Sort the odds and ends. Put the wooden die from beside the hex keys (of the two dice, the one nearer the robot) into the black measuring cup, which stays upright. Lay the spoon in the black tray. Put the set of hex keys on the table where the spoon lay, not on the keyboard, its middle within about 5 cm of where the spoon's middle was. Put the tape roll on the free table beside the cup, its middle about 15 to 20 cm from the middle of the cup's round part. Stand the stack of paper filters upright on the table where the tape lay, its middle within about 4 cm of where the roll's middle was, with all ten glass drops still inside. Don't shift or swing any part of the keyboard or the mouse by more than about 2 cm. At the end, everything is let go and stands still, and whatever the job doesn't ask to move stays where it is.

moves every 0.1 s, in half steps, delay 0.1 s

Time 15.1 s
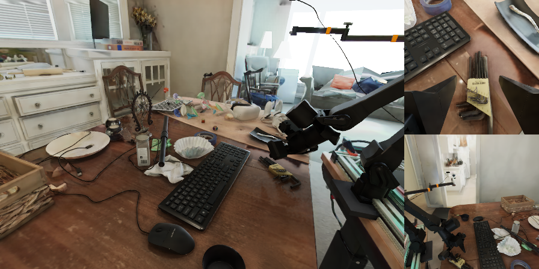C524 R574583410473576559591500542065

R437470609503486501500
R436484615503486501500
R437492616502488499500
R436492615502488499500
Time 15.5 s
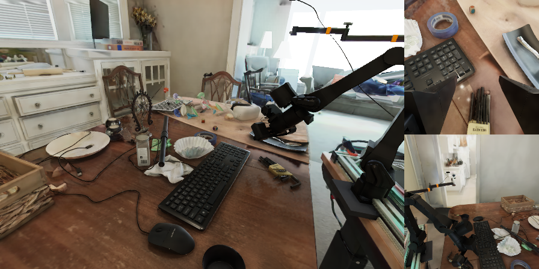C524 R561579432466575557586501551065

R435492613502486499494
R436492615503486501494
R436492615503486501500
R436490615503486501500
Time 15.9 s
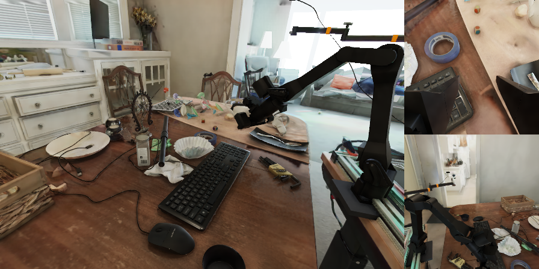C524 R547578456461574555581500558059

R436494615502488499500
R436496615502488499500
R443508603500492500500
R446512594500494500500
